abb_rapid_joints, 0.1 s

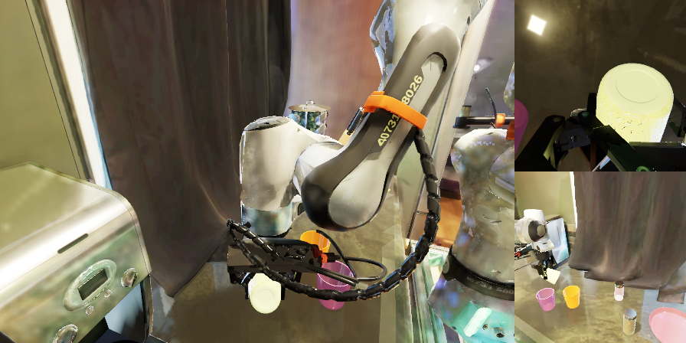R joints 23 0 5 -150 0 152 93, 383 208 84, 0 1 -100, 90 43 1, 66. Camera 235 544 502, 40 -83 -38, -90 -43 -1
MoveAbsJ [23.0,0.1,5.1,-150.5,-0.2,152.3,92.8], vmax, fine, tool0;
g_MoveTo 66.4;

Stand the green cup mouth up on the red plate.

MoveAbsJ [23.4,2.0,5.9,-146.2,-22.7,145.5,117.3], vmax, fine, tool0;
g_MoveTo 26.5;
